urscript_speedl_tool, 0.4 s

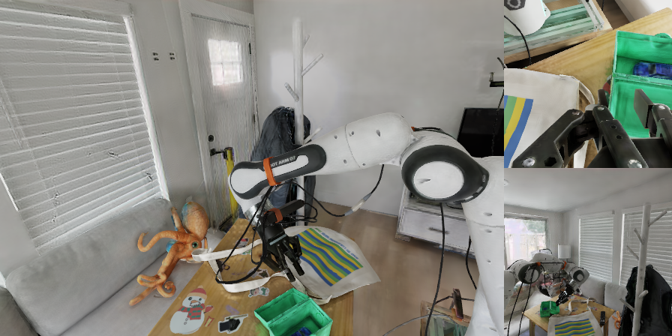R 88 529 517, 45 67 -59, -78 -3 -63, 33. Camera 629, -2 37 93, 100 6 0

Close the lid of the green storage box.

speedl(in_tool([-0.016, -0.014, -0.011, -0.20, 0.17, 0.16]), a=5)
rq_move(161)
